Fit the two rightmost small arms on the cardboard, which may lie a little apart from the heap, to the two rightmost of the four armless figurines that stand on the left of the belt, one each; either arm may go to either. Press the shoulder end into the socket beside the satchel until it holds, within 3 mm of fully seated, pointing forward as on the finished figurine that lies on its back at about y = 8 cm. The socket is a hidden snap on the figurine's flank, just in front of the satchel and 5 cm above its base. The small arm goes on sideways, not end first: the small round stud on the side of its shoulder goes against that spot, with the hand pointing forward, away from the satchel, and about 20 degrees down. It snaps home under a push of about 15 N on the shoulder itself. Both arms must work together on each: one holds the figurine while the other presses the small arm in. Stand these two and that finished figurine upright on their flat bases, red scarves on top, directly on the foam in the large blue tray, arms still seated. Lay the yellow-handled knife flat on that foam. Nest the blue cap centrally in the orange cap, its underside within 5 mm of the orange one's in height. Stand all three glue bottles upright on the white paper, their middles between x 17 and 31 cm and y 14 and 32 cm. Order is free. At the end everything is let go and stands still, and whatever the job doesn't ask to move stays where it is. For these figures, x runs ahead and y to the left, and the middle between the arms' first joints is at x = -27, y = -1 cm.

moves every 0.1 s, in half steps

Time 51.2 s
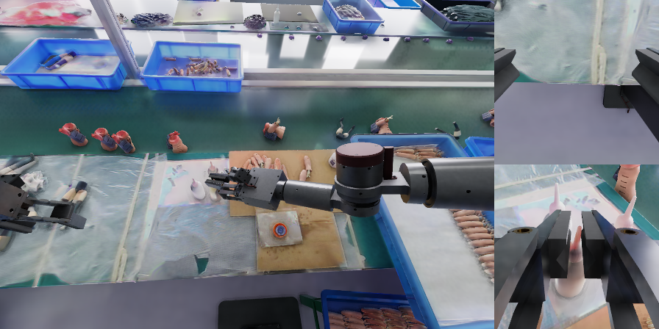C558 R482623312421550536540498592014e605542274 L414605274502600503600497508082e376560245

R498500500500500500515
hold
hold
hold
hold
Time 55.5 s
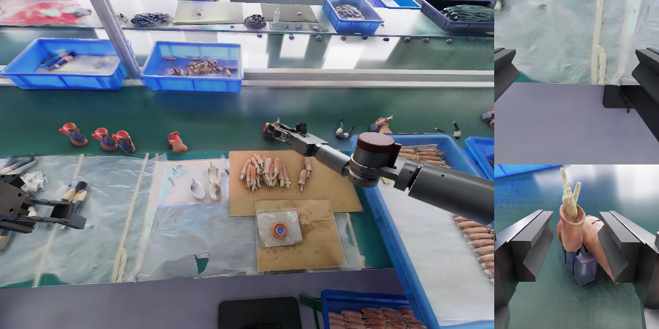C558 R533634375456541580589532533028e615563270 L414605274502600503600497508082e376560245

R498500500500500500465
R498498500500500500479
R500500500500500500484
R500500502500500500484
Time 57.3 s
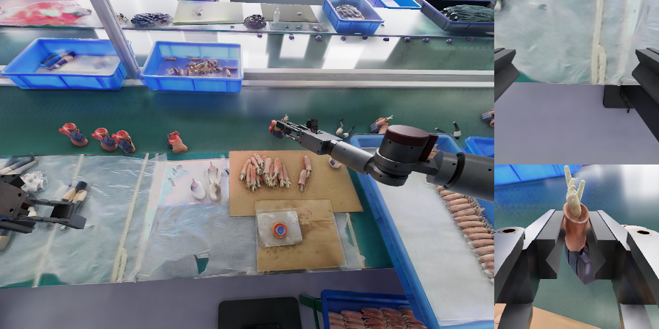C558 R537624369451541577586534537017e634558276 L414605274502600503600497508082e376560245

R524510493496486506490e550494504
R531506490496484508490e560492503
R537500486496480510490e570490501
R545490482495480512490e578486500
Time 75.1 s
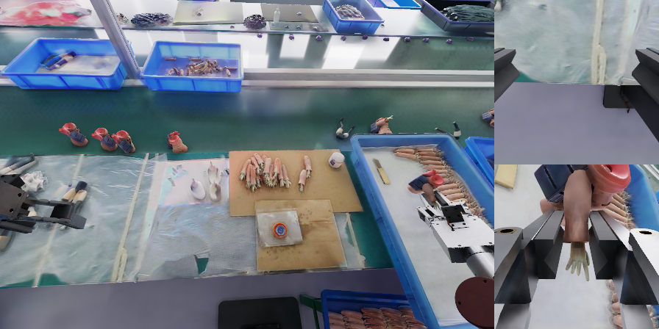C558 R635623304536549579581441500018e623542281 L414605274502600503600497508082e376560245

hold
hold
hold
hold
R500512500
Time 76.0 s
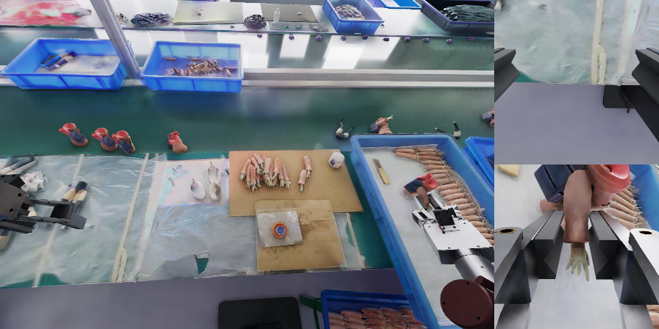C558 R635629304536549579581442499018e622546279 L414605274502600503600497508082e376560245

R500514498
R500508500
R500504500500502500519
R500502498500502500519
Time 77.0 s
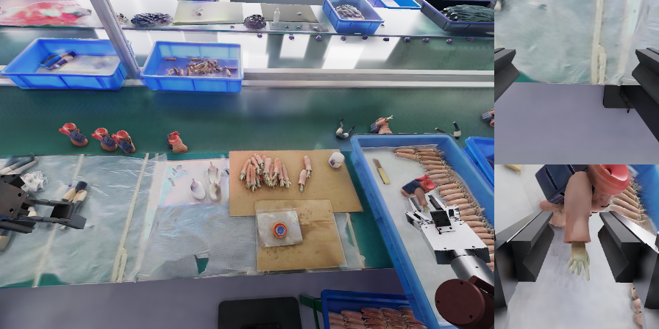C558 R635630303537548579581442498035e621547279 L414605274502600503600497508082e376560245

R478448453
R480432463
R489424481
R492420492e474438505
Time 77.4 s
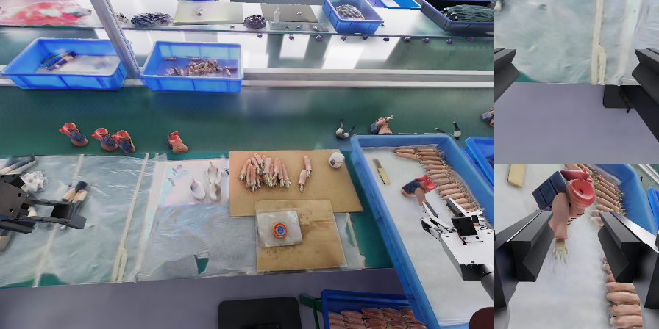C558 R632616296537549579581442498035e617543279 L414605274502600503600497508082e376560245

R492418492e466428502
R490416492
R490416492
R494452496e484454497
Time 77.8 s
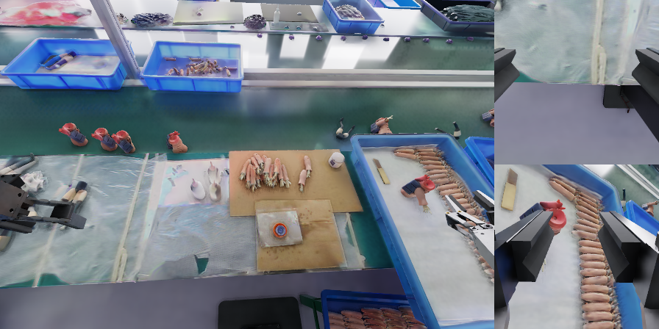C558 R631600294537549579581442498035e613531279 L414605274502600503600497508082e376560245

R498488502e486474495
R498498502
hold
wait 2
L506504506500498500500e504502504
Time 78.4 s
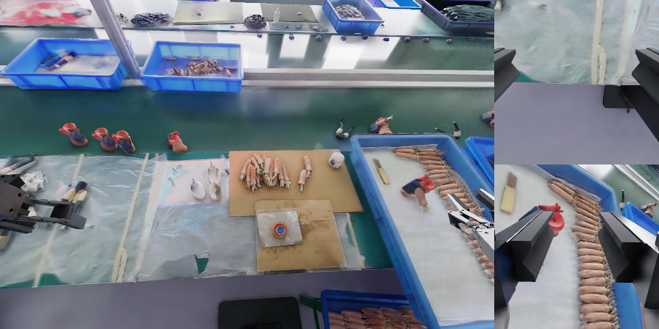C558 R631599294536549579581442499035e611528278 L414605275502600503600497508082e377560245

L525514525498490498500e517504513
L546530548498480498500e533506526
L563546571500474500500e550508537
L574558590504470504500e566510545
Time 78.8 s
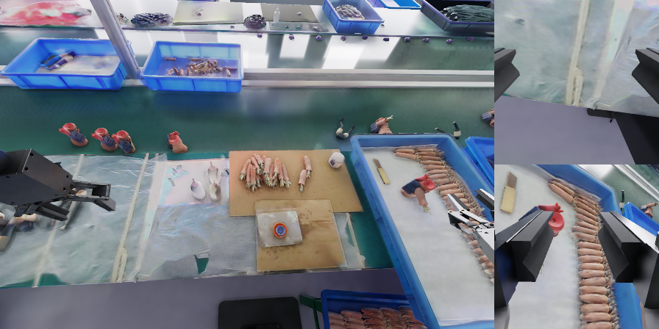C558 R631599294536549579581442499035e611528278 L424613287502600503597498525082e385561251

L577566606508466508500e580508550
L572570618515468515500e590504549
L564566629525472521500e598500547
L555552637533478526500e602496541
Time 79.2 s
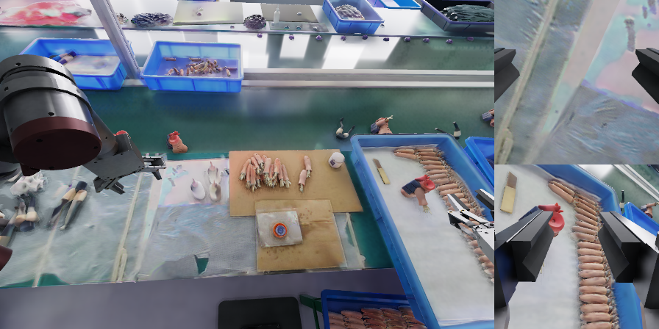C558 R631599294536549579581442499035e611528278 L437628313487598516587504549082e403562260

L549530641539484526500e604494533
L547504637545492526500e597492525
L546482624545498524500e587490516
L543468606539502518500e574490510
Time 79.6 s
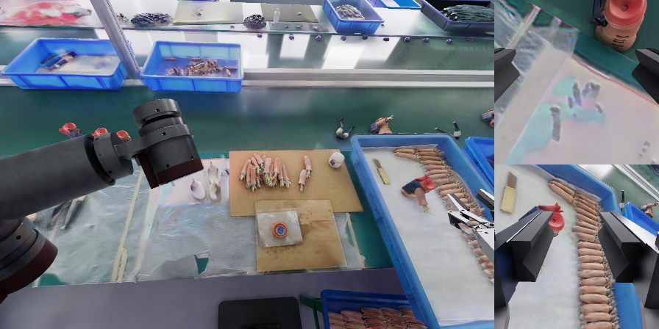C558 R631599294536549579581442499035e611528278 L446628341468584544583502556082e422560265

L536466580531504514500e554490505
L524476547518504509500e534494504
L511490517506502502500e514498501
L504498502
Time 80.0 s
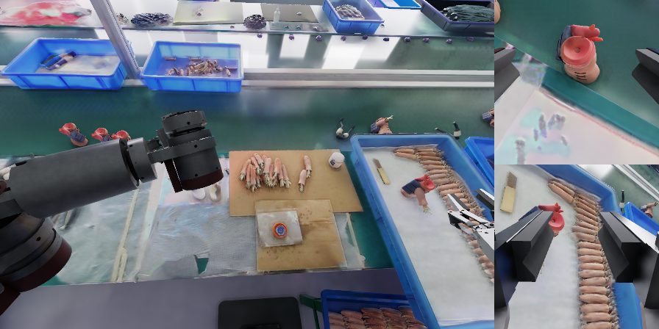C558 R631599294536549579581442499035e611528278 L450624349465577554584500554082e428559266

hold
hold
hold
L498508510500500502480
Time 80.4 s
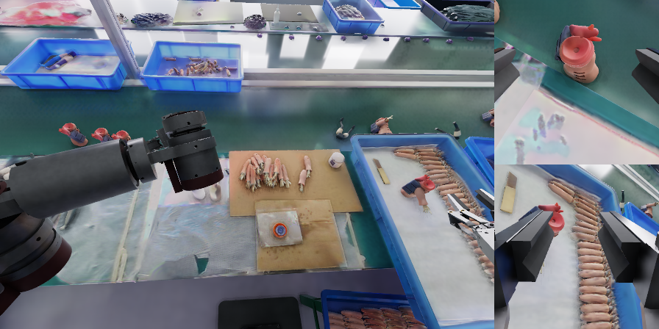C558 R631599294536549579581442499035e611528278 L450624350465577554584500555079e428559266

L495516518500500502480
L495518520500500500487
L497510512
L496512508
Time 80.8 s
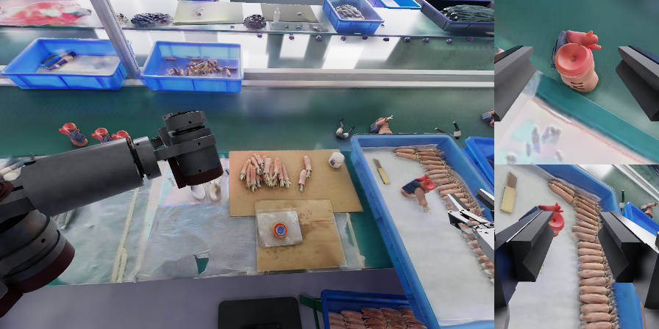C558 R631599294536549579581442499035e611528278 L448627353465576554584500555062e430559266

L493520512
L491524514
L494518508
L496510504
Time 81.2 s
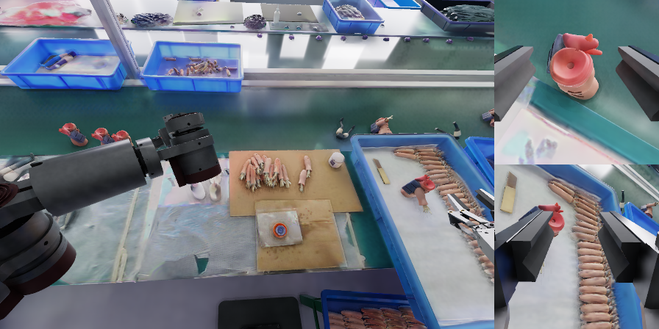C558 R631599294536549579581442499035e611528278 L447630356465576554584500555062e431560265

L498508504
L500504502500500500460
L500502498500500500460
L500502498500500500460
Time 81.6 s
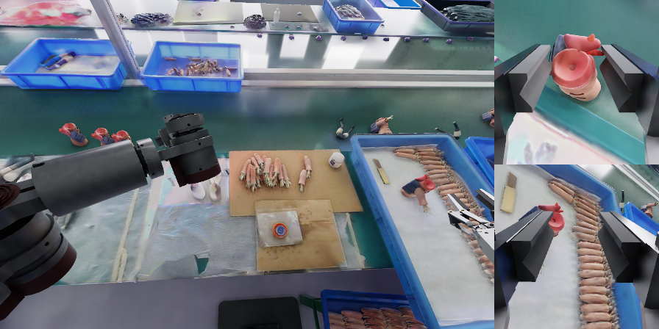C558 R631599294536549579581442499035e611528278 L447631356465576554584500555039e431560265

L500502500500500500462
L500502500500500500462
L500502498500500500462
L507476488
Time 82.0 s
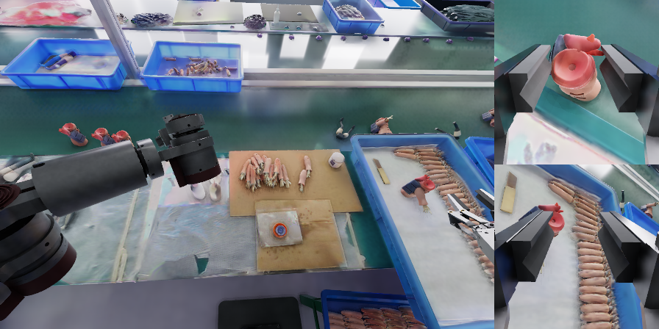C558 R631599294536549579581442499035e611528278 L447630355465576554584500554038e431560265

L511452481
L513442481500500500464
L513440481500500500480
L509464488
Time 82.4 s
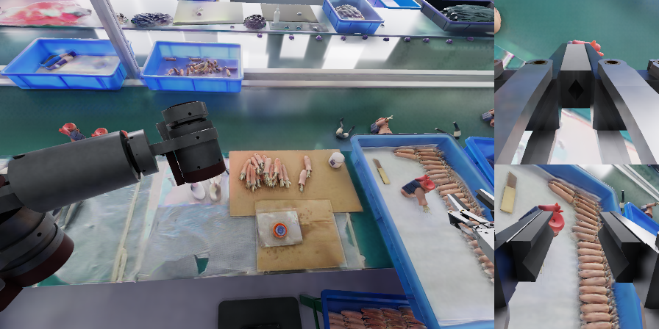C558 R631599294536549579581442499035e611528278 L450620351465576554584501554000e429557267

L502488500
hold
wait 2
L500500500500500500540
L500500500500500500540
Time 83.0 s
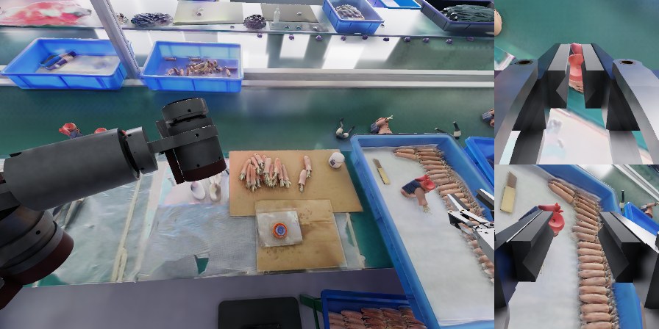C558 R631599294536549579581442499035e611528278 L450619351465576554584500554018e429557267

L500500500500500500540
L500500500500500500540
L500500500500500500532
L500500500500500500518
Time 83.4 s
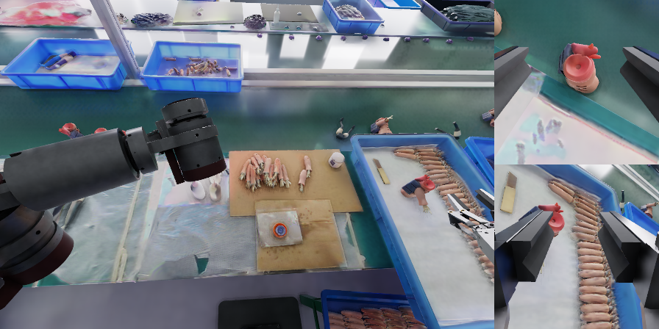C558 R631599294536549579581442499035e611528278 L450619351465576554584500554070e429557267

L500500500500500500506
hold
hold
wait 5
L502512502500500500489
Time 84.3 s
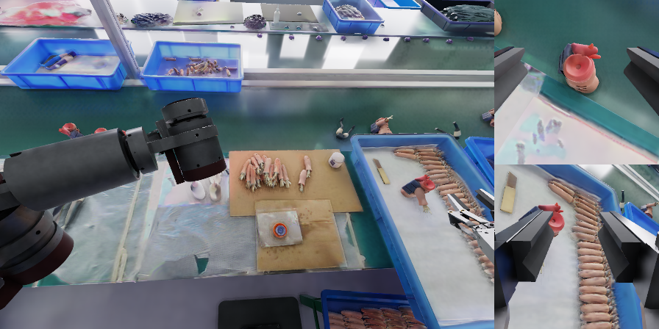C558 R631599294536549579581442499035e611528278 L450619351465576554584500554071e430557267

L504522504500500500489
L502528504500500500492
L502530502
L502528502
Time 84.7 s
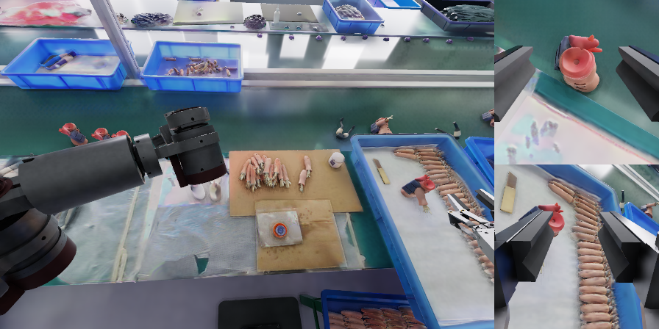C558 R631599294536549579581442499035e611528278 L450625352465576554584500554063e431558266

L502520502
L498518508
L493522512
L491524512
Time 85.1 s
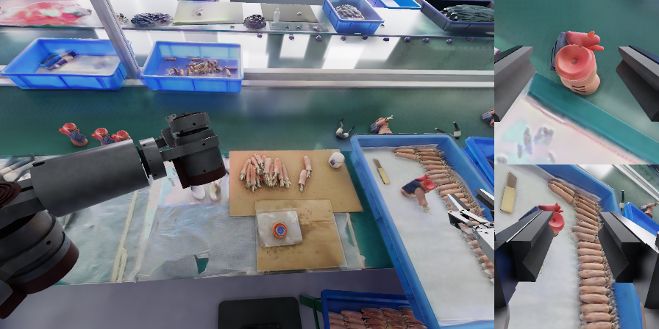C558 R631599294536549579581442499035e611528278 L450629354465576554584500555063e432560265

L496518508
L498510506
L498506504
L498504502500500500460
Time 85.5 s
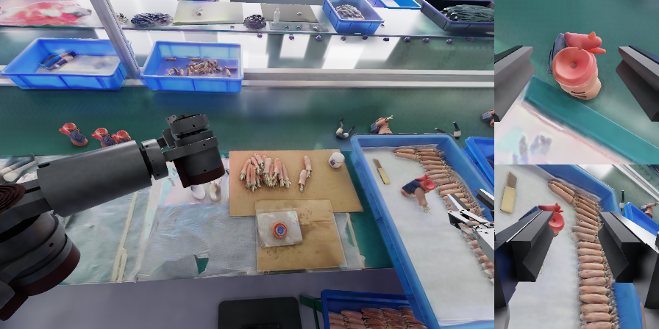C558 R631599294536549579581442499035e611528278 L449631356465576554584500555057e432560265

L500502500500500500460
L500500500500500500460
L500500500500500500460
L500500500500500500460
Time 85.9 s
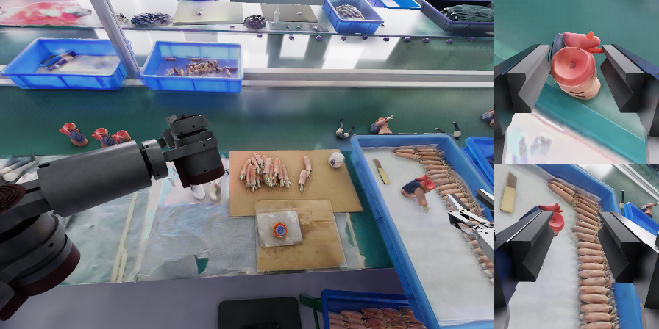C558 R631599294536549579581442499035e611528278 L449631356465576554584500555040e432560265

L500500500500500500460
L506476490
L511450481
L513440481500500500463
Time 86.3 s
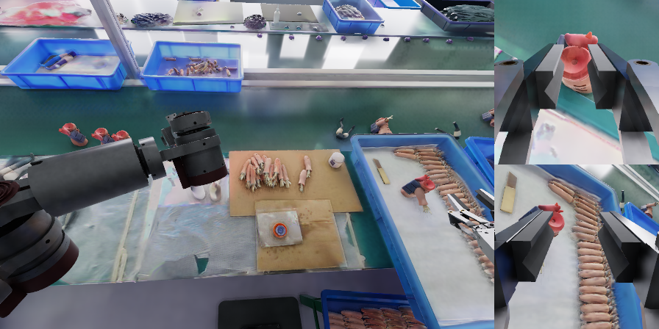C558 R631599294536549579581442499035e611528278 L451626352465576554584501554009e431559266

L513440481502500500481
L508464490
L500500500
L500500500
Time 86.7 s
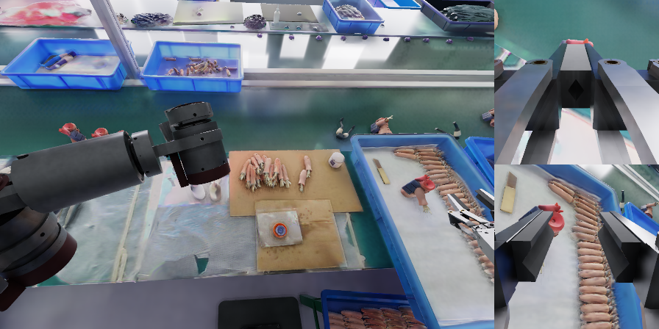C558 R631599294536549579581442499035e611528278 L452620350465576555584500554000e431557267

L500494500
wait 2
L500498500500500500540
L502498500500500500540
L500500500500500500540
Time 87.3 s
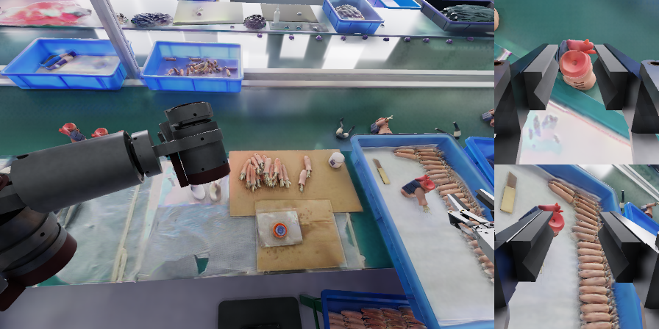C558 R631599294536549579581442499035e611528278 L452620350465576555584500554035e431557267

L500500500500500500540
L500500500500500500532
L500500500500500500518
L500500500500500500505
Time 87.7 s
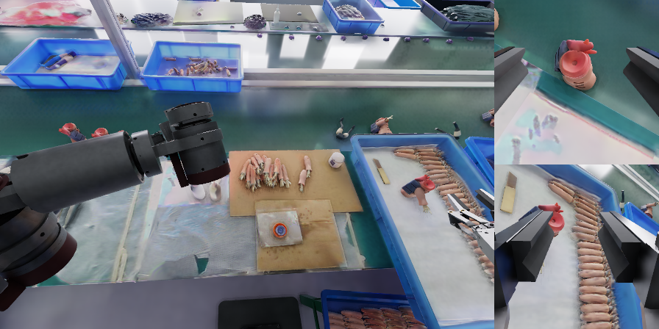C558 R631599294536549579581442499035e611528278 L452620350465576555584500554072e431557267

hold
hold
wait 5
L500512500500500500487
L498524502500500500487
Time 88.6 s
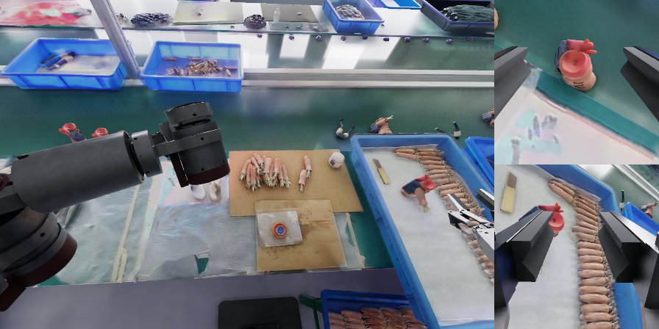C558 R631599294536549579581442499035e611528278 L452621351465576555584500554065e431557267

L498526502498500500491
L498524502
L500522502
L500520500
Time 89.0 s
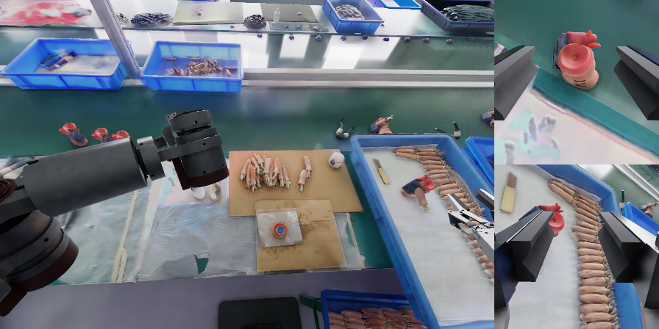C558 R631599294536549579581442499035e611528278 L452625351465577554584500554060e431559266

L500518500
L498516500
L498514500
L500510500
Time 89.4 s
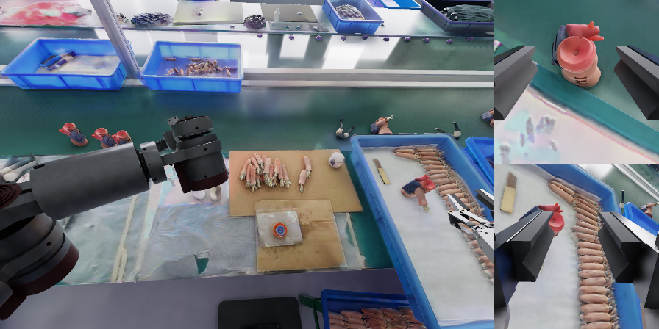C558 R631599294536549579581442499035e611528278 L451629351465577554584500554060e432560265

L500508502
L498508504
L496508504
L496508504
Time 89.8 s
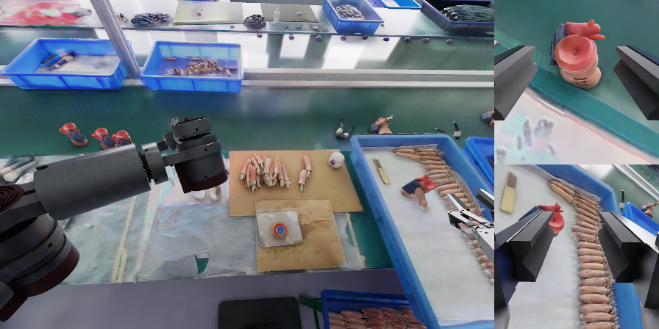C558 R631599294536549579581442499035e611528278 L451630352465577554584500555060e432560265

L498508504
L498506504
L500506502
L500504502
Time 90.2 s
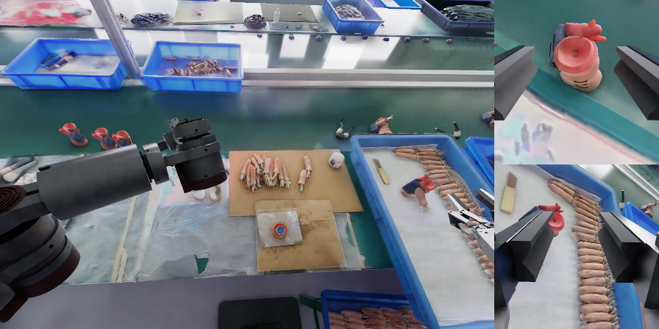C558 R631599294536549579581442499035e611528278 L450631353465577554584500555060e432561265

L498504502
L498504502
L498506502
L498504502
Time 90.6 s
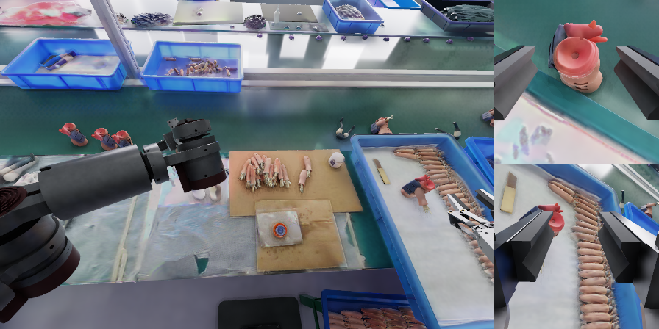C558 R631599294536549579581442499035e611528278 L450632353465577554584500555060e432561265

L500504502
L498504502
L498504502
hold
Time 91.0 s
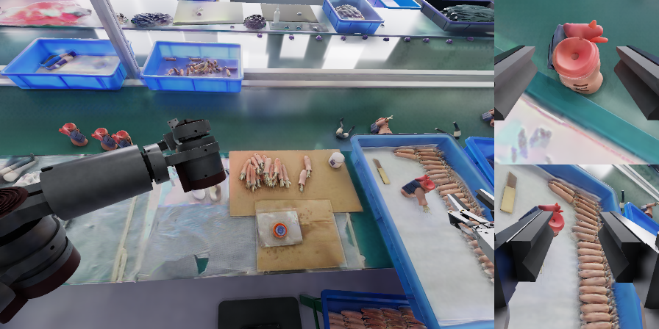C558 R631599294536549579581442499035e611528278 L450633354465576554584500555060e433561264

L500504502
L500504502
L500504502
hold
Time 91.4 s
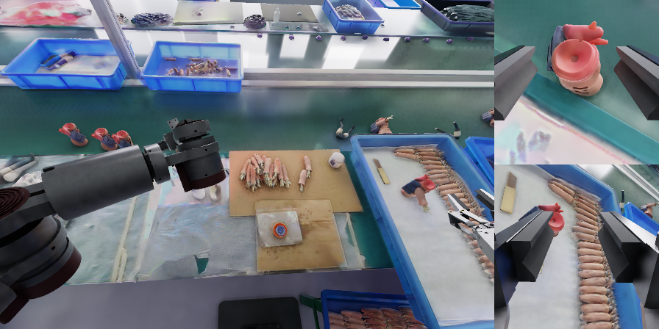C558 R631599294536549579581442499035e611528278 L449633355465576554584500555060e433561264

L500502500500500500460
L500502498500500500460
L500500498500500500460
L500500500500500500466
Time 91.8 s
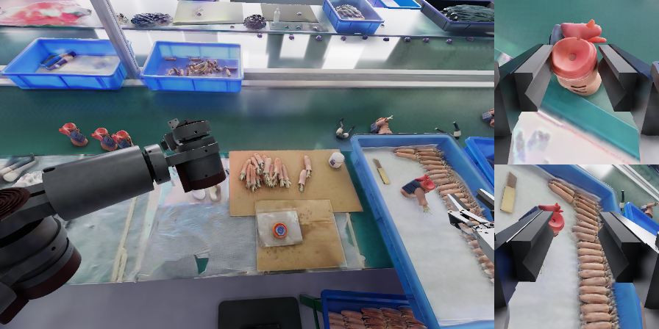C558 R631599294536549579581442499035e611528278 L450633355465576554584500554035e433561264

L500502500500500500466
L500500500500500500466
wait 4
L500476502
L500452506
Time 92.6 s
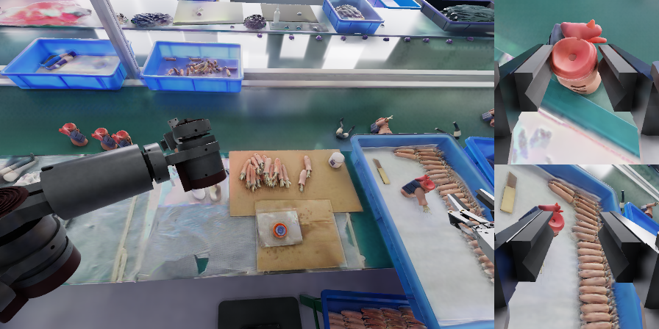C558 R631599294536549579581442499035e611528278 L450631354465577554584500554035e432560265

L504430496
L509416484
L506448492
L500484502
